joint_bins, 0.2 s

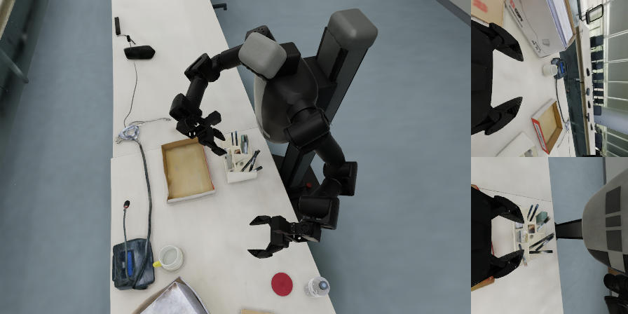R joints -61 -25 75 -95 -10 -13 103, 250 0 185, -61 8 -79, 13 99 1, 73. L joints 32 7 60 -139 0 45 -76, 271 451 215, 77 -29 -57, -36 -93 0, 92. Camera 379 680 1208, -13 -51 -85, -97 26 0

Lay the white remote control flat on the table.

125 134 140 142 129 113 124 196 128 128 128 128 128 128 128 255
